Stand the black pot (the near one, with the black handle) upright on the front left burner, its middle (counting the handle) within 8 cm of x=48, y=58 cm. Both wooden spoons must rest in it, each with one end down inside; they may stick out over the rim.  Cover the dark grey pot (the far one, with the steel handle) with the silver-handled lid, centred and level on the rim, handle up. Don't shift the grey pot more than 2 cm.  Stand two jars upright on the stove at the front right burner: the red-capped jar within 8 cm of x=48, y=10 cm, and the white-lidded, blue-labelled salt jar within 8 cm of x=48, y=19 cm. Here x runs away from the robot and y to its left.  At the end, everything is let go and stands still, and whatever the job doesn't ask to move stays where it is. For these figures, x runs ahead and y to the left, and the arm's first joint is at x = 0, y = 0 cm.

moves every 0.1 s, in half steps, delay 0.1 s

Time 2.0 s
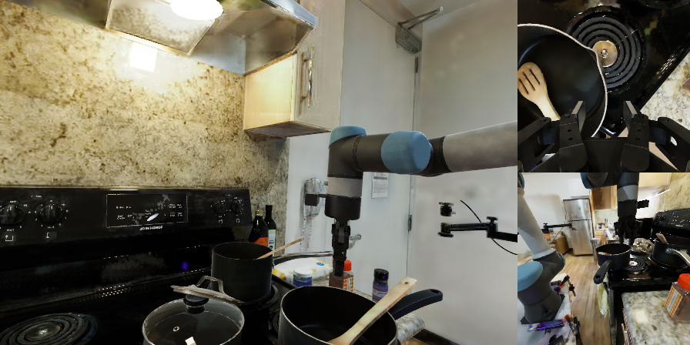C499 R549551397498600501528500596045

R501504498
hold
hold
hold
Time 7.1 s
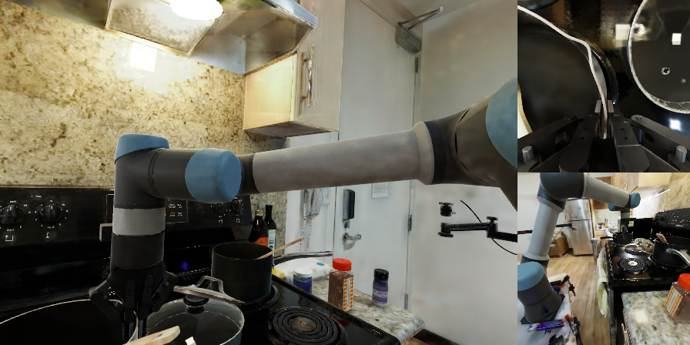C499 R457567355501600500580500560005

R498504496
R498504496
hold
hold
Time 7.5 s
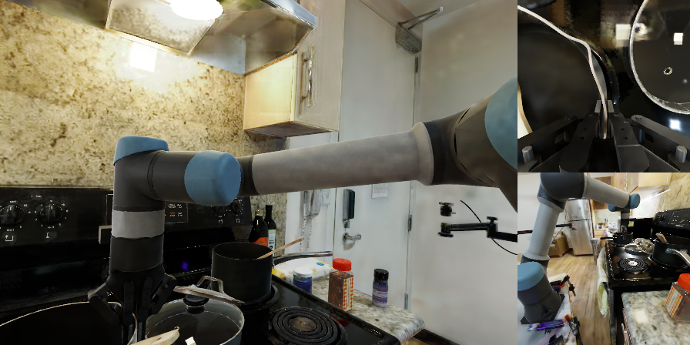C499 R457567355501600500580500560005

hold
hold
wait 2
R502498501500500500535
R502498501500500500535
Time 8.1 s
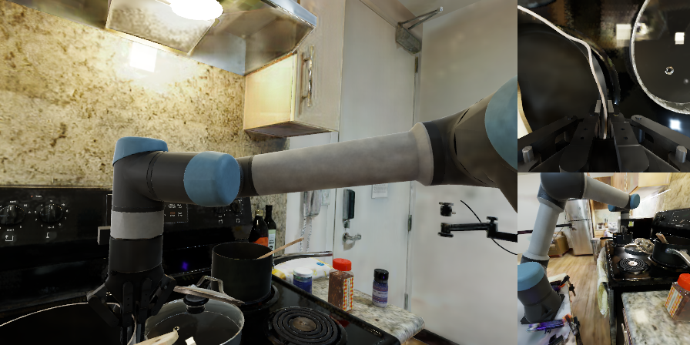C499 R457567354500600500580500561005

R502498501500500500535
R502496501500500500535
R502478501500500500528
R502458501500500500512
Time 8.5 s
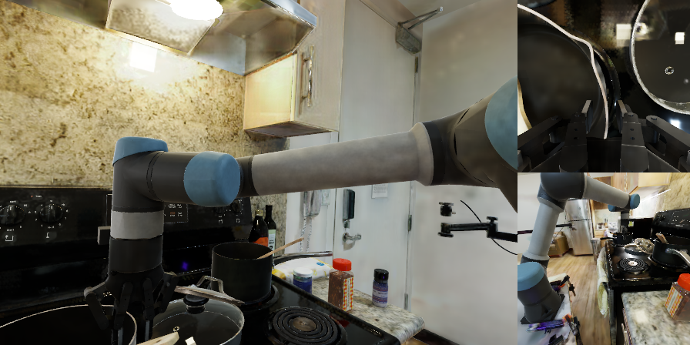C499 R457567354501600500580500561040

R507420508
R512386514500498503500
R534370538502494504500
R554364558504488505500
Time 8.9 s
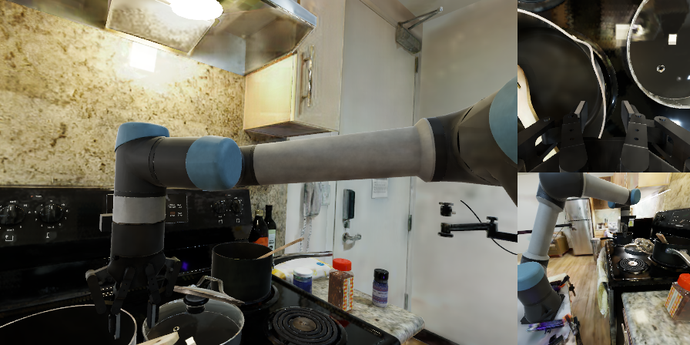C499 R458558355500600500579500561040

R587382590507482508515
R614402615509476512515
R636422636510472513515
R649438648510470513515
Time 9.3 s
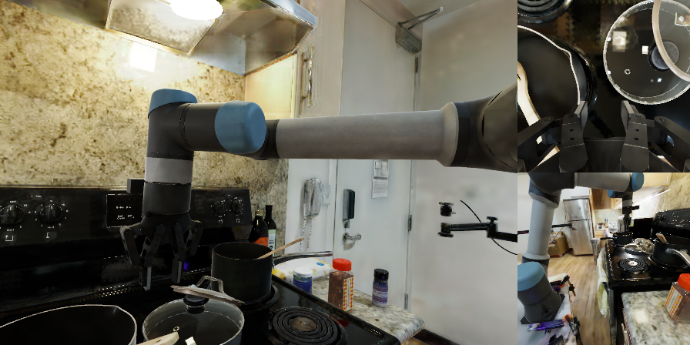C499 R468545366497600502574501567049

R657448654510470513506
R660454657512468514500
R660456657512468514500
R662458658512468514500
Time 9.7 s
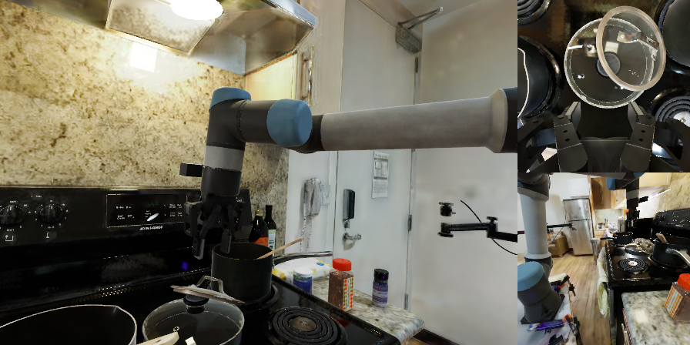C499 R484539383491599505566502575055

R660462660512468514500
R659468661512468514500
R652476658510470513500
R645484653510470513500
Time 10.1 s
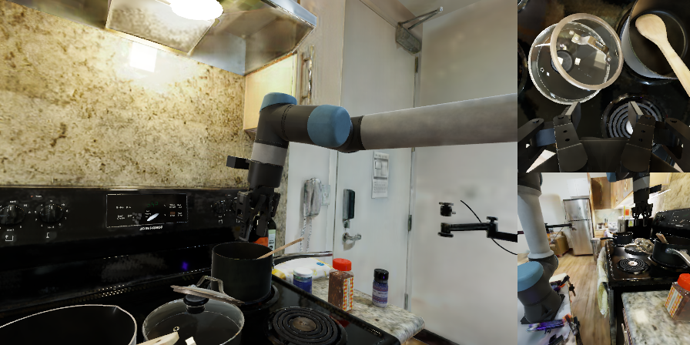C499 R506534404484598508554502584055

R626492636510474510500
R610496620508478509500
R585500593507482508500
R565500571505486506500
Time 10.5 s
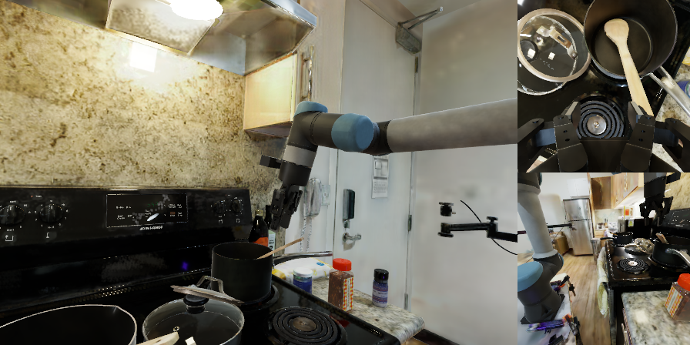C499 R520533420479597510545501589055

R541500545505492504500
R525500526503494502500
R514500515
R507500508
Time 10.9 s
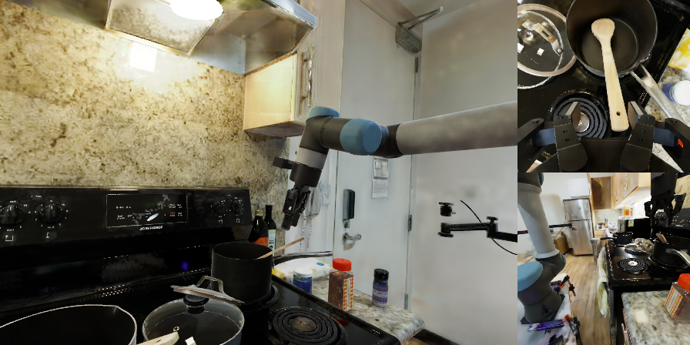C499 R525533426477597510542500591055

R505500504
hold
hold
hold
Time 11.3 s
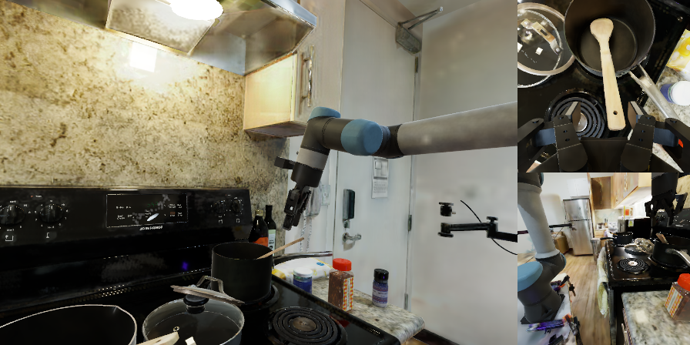C499 R526533426477597511541500591055

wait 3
R497516508500494500495
R496534515500488500495
R492568524500482500495
R486598532498478499490
